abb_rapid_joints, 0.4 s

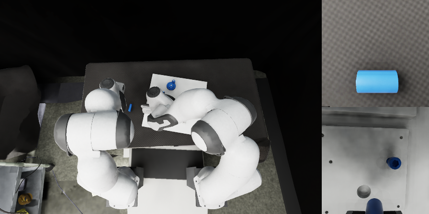R joints 18 25 18 -135 -16 147 104, 373 35 63, -13 -11 -98, -17 -98 14, 15. L joints -22 15 23 -148 -20 160 -15, 438 286 90, 0 -1 -100, 98 -19 0, 76. Camera 48 29 1173, 32 0 -95, 0 -100 0
T_ROB_R: MoveAbsJ [17.8,24.7,17.9,-134.7,-15.8,147.1,104.0], vmax, fine, tool0;
T_ROB_R: g_MoveTo 15.5;
T_ROB_L: MoveAbsJ [-21.8,15.4,23.1,-147.6,-19.6,160.5,-15.1], vmax, fine, tool0;
T_ROB_L: g_MoveTo 76.3;

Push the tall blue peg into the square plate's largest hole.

T_ROB_R: MoveAbsJ [19.4,28.4,16.1,-132.9,-16.6,149.9,104.4], vmax, fine, tool0;
T_ROB_R: g_MoveTo 0.0;
T_ROB_L: MoveAbsJ [-21.8,15.4,23.0,-147.6,-19.6,160.5,-15.1], vmax, fine, tool0;
T_ROB_L: g_MoveTo 77.9;
